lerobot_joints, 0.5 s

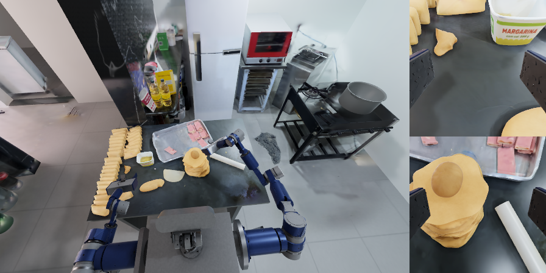R joints -33 80 57 -84 38 92 5, 585 -113 224, 48 32 -82, 55 -83 0, 86. L joints -78 -77 106 -140 12 76 -26, 473 435 116, 79 5 -61, 9 -100 4, 76. Camera -65 -45 1167, 62 -4 -78, -8 -100 -1
{"right_j1.pos": -32.8, "right_j2.pos": 79.7, "right_j3.pos": 57.0, "right_j4.pos": -84.3, "right_j5.pos": 38.3, "right_j6.pos": 91.7, "right_j7.pos": 5.5, "right_grip.pos": 100, "left_j1.pos": -77.5, "left_j2.pos": -76.7, "left_j3.pos": 105.8, "left_j4.pos": -139.7, "left_j5.pos": 11.7, "left_j6.pos": 75.7, "left_j7.pos": -26.4, "left_grip.pos": 88}

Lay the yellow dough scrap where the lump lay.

{"right_j1.pos": -33.5, "right_j2.pos": 79.6, "right_j3.pos": 56.6, "right_j4.pos": -85.1, "right_j5.pos": 38.1, "right_j6.pos": 91.2, "right_j7.pos": 5.6, "right_grip.pos": 100, "left_j1.pos": -98.1, "left_j2.pos": -73.4, "left_j3.pos": 104.3, "left_j4.pos": -124.9, "left_j5.pos": -2.7, "left_j6.pos": 91.3, "left_j7.pos": -28.1, "left_grip.pos": 89}
